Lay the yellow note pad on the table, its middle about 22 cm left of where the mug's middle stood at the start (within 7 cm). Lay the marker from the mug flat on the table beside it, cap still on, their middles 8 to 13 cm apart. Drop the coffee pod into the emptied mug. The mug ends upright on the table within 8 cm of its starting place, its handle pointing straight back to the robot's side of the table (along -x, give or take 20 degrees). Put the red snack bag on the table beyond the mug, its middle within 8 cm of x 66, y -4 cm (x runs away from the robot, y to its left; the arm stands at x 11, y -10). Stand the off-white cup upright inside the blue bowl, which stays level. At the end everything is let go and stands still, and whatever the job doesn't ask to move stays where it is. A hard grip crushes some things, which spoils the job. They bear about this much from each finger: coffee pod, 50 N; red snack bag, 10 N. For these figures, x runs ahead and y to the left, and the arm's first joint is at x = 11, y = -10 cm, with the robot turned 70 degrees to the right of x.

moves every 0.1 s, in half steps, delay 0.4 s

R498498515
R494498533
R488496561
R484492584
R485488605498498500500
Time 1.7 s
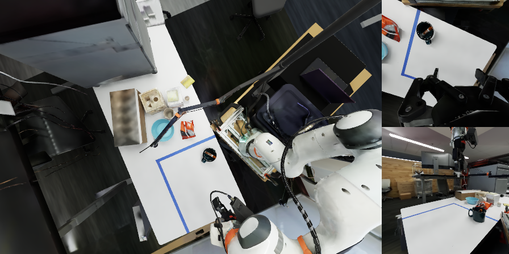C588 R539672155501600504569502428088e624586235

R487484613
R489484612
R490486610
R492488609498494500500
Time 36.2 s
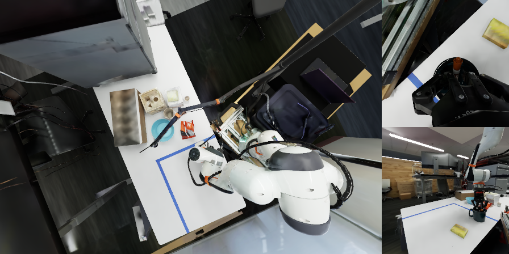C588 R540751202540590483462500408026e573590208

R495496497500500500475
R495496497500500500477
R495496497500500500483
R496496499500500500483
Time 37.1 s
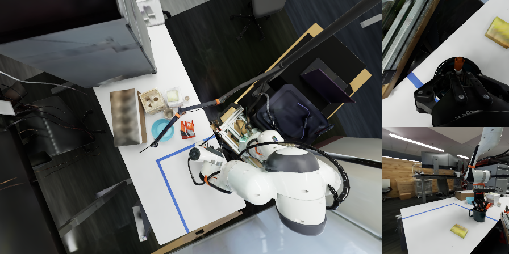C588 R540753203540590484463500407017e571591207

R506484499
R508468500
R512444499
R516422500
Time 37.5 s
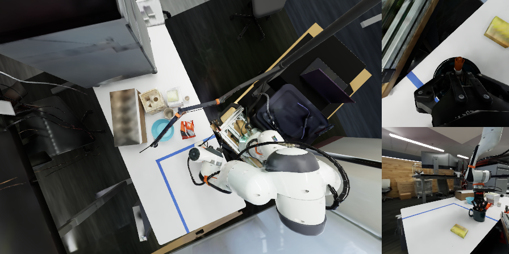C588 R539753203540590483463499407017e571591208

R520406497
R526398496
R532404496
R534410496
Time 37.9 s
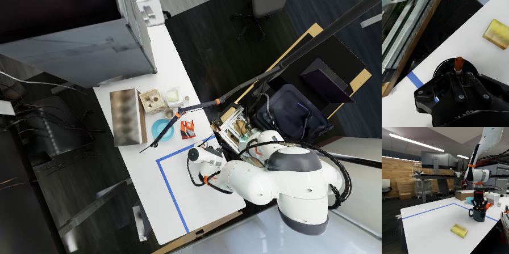C588 R539750202541590484463500407017e573590209

R534426498
R532440502
R529462507
R525478510
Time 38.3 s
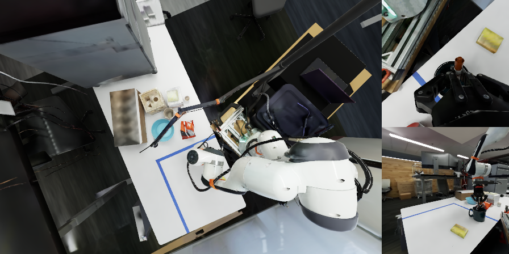C588 R539738201542589484464500407017e585585215

R522490513
R520494514
R518496514
R515494511
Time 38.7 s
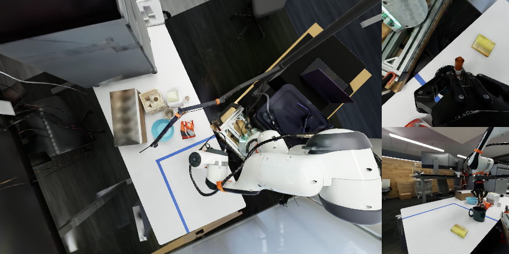C588 R541730199541590483464499407017e595583220

R510494506
R504494501
hold
hold
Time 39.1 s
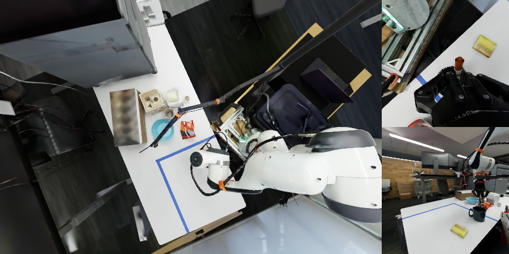C588 R542729201541590483463500407017e597583221

hold
hold
hold
hold
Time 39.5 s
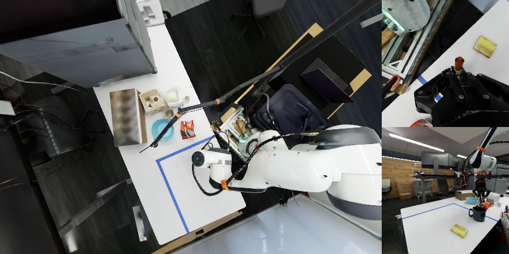C588 R543728201540590483462500407017e599583222

hold
hold
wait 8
R496500499
hold
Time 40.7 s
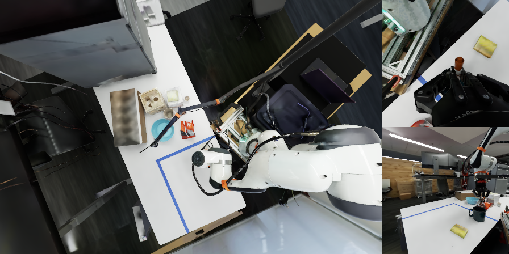C588 R544729201541590483462500407017e599583222

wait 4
R498500484505502505490
R495500470513506509490
R488504445525512516490
R484506428533516523490
R487510415536518528490
R490512412536520530490
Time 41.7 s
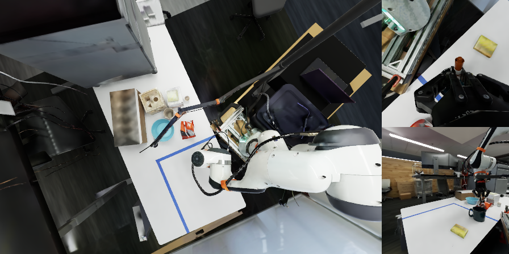C588 R543729201540590484462501408017e599583221

R491518416533522531490
R490524420529522532490
R489532422526524531490
R487540425524524529490
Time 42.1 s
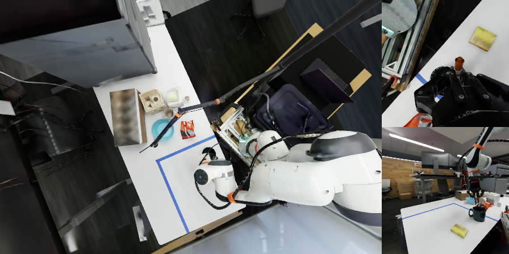C588 R540729190532595497456512411017e599582218

R485546423521524528490
R480548420517524529490
R479552417515524527490
R481556416513524526490
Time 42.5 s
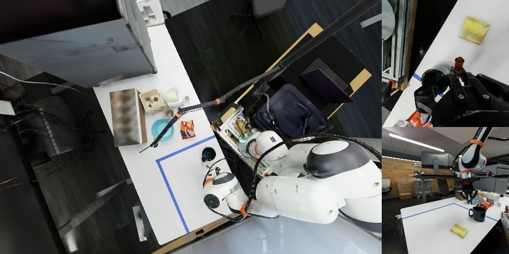C588 R538732178518598510445518419017e598583213

R481560416508524525490
R483562416506522525490
R483564416506522525490
R485564415504522524490
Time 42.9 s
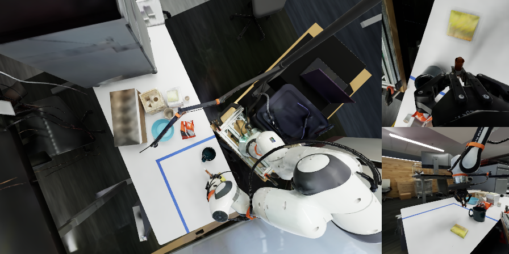C588 R536737167505598520434518427017e591585205

R484564413504522524490
R483564418504522524490
R482568428503520522490
R486566444505516519490
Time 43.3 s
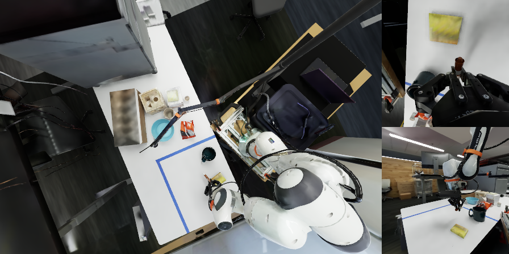C588 R534745156494596526424512436017e582589195

R489550464503512514490
R490546478502508510490
R492538485501506506490
R493534489501504506490
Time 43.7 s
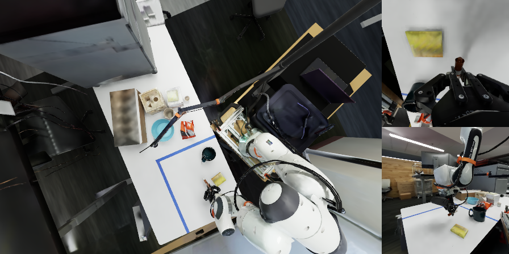C588 R532753145485595528417504444017e575595185

R496524491
R500522492e509516469
R502520493e513514470
R504522493
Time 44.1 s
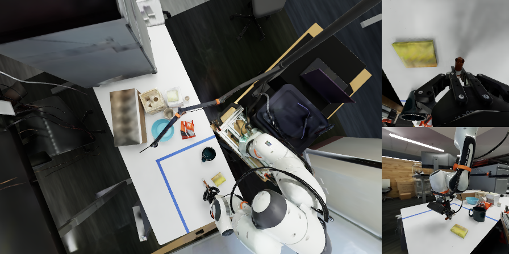C588 R531760141483594531415501448017e572601177

R510522489
R510524489496502499490
R508524490493504498490
R508518492493504498490
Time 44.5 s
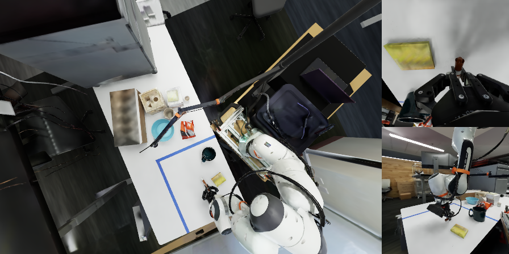C588 R529763141480592533415501447017e572604174

R508514492493502498490e511506485
R508508492496502499523e513502486
R510504491496502499523
R514504490495502497523
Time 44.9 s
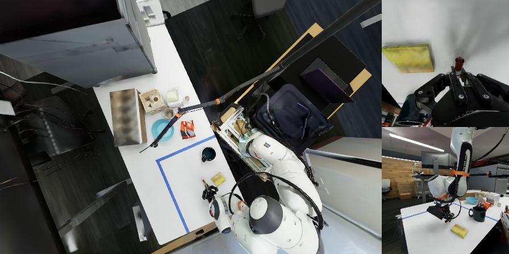C588 R530766141480592533415501447017e572605171

R512504491495502497514
R509504496495502497505
R508502500
R507502502
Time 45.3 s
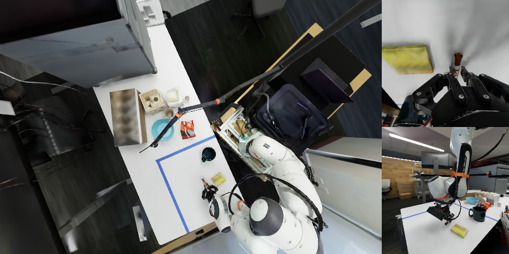C588 R529766141480592533415500447030e572606170

R505500505
R505498503
R503498503
R502496501
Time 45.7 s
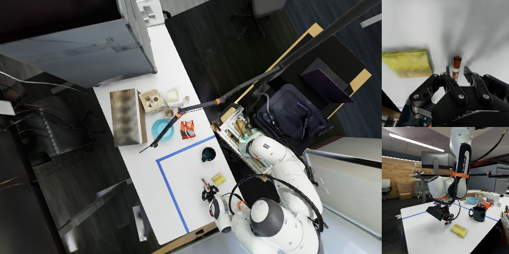C588 R530767139481593531414499449040e573606169

R500496502
R500496500
R500496500
R500496500
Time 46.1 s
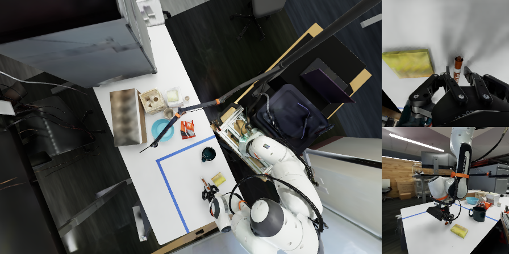C588 R531767140481593531414500449040e573606169

R500496500
R500496500
R500496500
R500496500
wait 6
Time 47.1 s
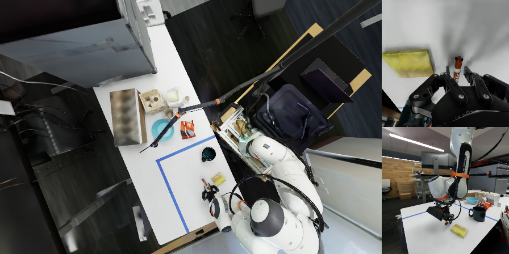C588 R531767140481593531414500448040e573606170

R500484500
R500468500
R500442506
R500420515500504500500
R495424545500512502500
R493434570499520502500
R490452593498524500500
R487464604498528500500e518462557
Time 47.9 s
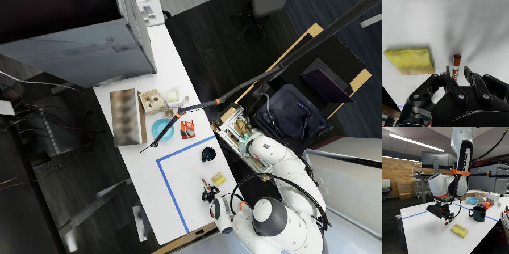C588 R530763139481594530414499448040e574603172

R486470602496532501500e517466553
R489474596493532504500
R493474588491532504500
R495472586487534505500
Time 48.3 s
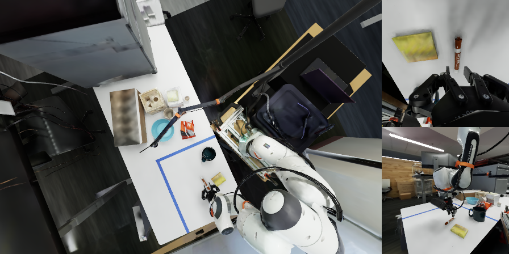C588 R529754148483594530410498456040e578596181

R495470586485538506500
R493470588483542506500
R494468590481544507500
R493468588479546507500
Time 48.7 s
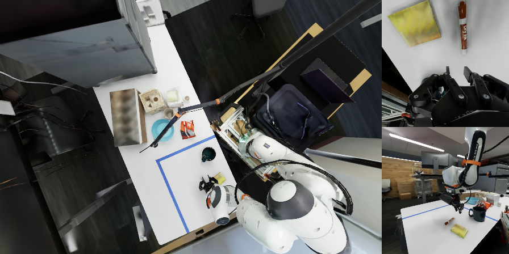C588 R526751164487594531405497470040e579592188

R493466588479546507500
R495466588479548505500
R495464588477550506500
R495464586476552504500
